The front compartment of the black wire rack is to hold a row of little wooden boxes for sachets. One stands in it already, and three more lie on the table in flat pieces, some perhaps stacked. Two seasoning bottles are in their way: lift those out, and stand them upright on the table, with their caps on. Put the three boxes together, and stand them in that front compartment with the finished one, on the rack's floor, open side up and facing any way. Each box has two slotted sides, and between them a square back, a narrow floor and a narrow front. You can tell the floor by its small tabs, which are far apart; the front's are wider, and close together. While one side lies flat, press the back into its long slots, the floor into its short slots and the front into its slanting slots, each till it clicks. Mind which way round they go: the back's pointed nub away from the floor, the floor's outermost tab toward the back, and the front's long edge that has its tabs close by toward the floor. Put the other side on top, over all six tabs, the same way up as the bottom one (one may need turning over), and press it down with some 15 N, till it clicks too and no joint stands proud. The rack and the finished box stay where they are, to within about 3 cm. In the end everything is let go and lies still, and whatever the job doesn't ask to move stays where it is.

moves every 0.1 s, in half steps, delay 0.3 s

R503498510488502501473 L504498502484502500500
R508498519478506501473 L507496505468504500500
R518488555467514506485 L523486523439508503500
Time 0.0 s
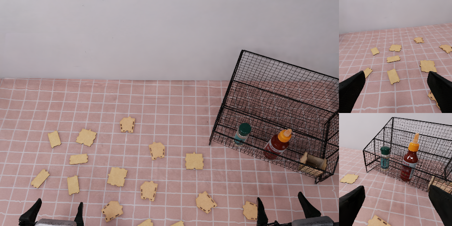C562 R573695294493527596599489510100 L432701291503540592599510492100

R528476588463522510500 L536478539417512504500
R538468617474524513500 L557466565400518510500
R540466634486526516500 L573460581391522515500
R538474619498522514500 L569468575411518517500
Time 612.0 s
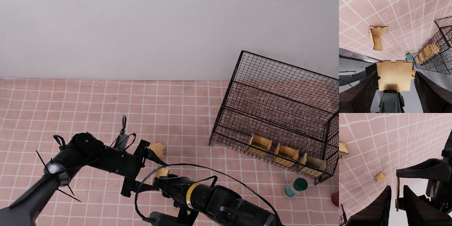C562 R498691303449574543420441508019 L497693306579561490534470589057

R503496508
R503496508
R503496508
R503496506500504502481
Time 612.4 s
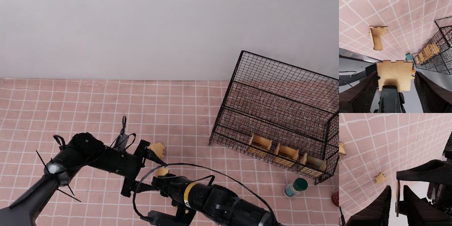C562 R497692303449574543420440508019 L497693306579561490534470589057

R502496504500502502481
R500496502500502502493
hold
hold
hold
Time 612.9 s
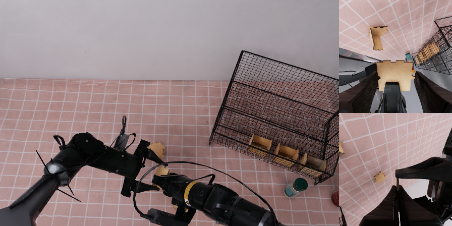C562 R497692304449574544421439509002 L497693306579561490534470589057

hold
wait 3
L500502500500500500520
L500502500500500500520
L500502500500500500514
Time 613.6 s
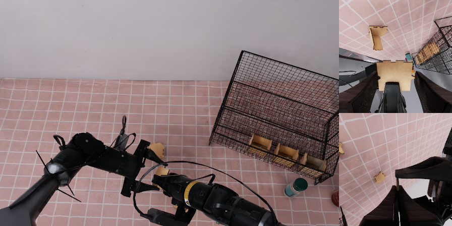C562 R497692304449574544421439510002 L497693306579561490534470589057

R498500496
R498500496
R498500496
R498500496
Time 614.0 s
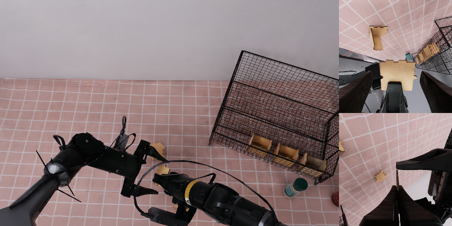C562 R498692305449574545421440510002 L497693306579561490534471589077

R498500496
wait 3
R506514499483510490499 L488490503
R514526500466522480499 L473480505
R525546497440540463499 L463490520506510513500
R531564492422554448499 L459504535515524528500
R540576487418560446499 L476546566528544550494
R544580483422558446499 L490588585534558565494
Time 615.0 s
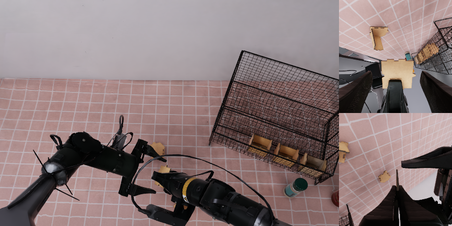C562 R499693305460583538417449523002 L494692307579561489535471589077

R539588479444540463499 L501610595540564571500
R533592476465524476499 L503612595542564572500
R523580479483510488499 L502612601544562572500
R518570484491504493499 L503612607548562572500
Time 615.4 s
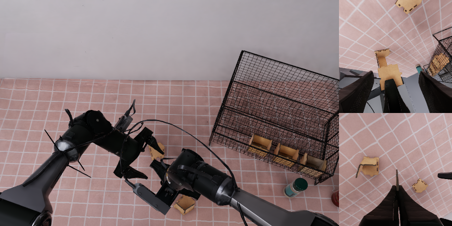C562 R505705303494600507421491561002 L492703320553583483567472569072

R509546493494504497499 L503592595541552561500
R502528496 L503570579536542549500
R500516498 L502534553525524527500
R502514498 L502508532516512514500
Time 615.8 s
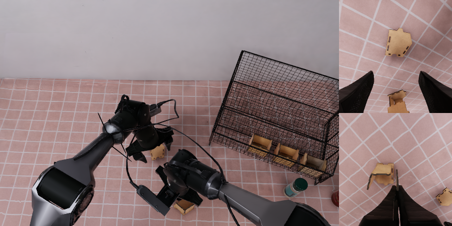C562 R508714300500600501422499563002 L493721332517598489592488539072

R502514498 L502494520509504505500
R502514498 L504490517508502501500
R502510500 L502492514506500501500
R502506500 L503494512506500501500
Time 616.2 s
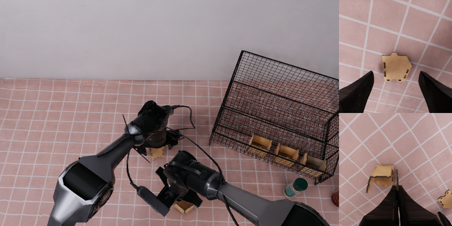C562 R508716300499600500423499563002 L493728339500600497597501524072

L503494508
L501496506
L502498502
hold
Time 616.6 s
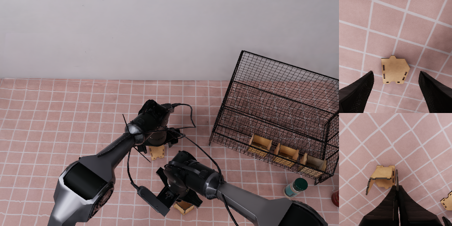C562 R508717300500600499423500564002 L493728340500600499597501524072

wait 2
R504500498 L500508500
R506502497 L498518502500500498500
R508508497 L498526502502500498490
R508510497 L498536502500500498490
R504514498 L498534500500500498495
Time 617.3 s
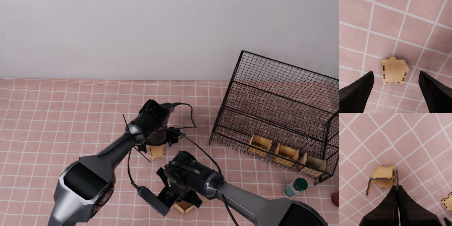C562 R509718299500600499424501565002 L493728341500600500597500524072

R502516500 L498528500
R500514500 L498518498
R500514500 L498510498
R500512500 L498508496
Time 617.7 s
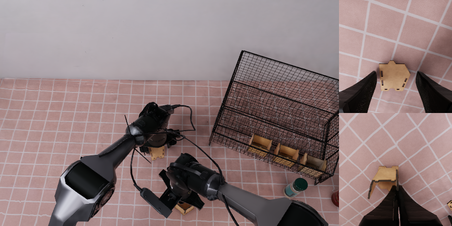C562 R510720299500600499424501565002 L493732341500600501597500524062

R500508500 L498508496
R500504500 L498506496
L498506496
L498504498
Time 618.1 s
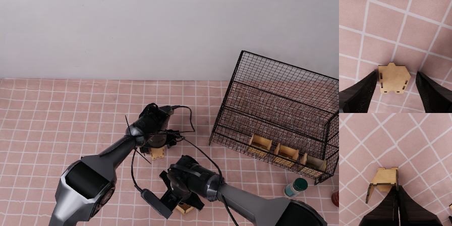C562 R510722299500600499424500565002 L493732341500600501597499524062

L498504498
L498504498
hold
hold
hold
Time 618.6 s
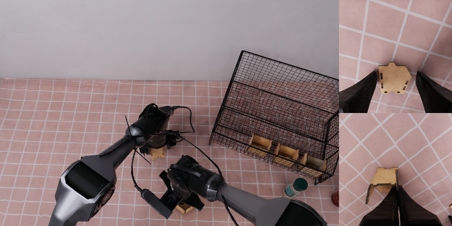C562 R510722299500600499424500565002 L493733341500600501597499524062

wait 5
R507508493497498496499 L500502500498500502479
R516514488495498491499 L500502500498500502479
R536534472486496482499 L502502498500500500489
R556552456477496471499 L504502498500502500491
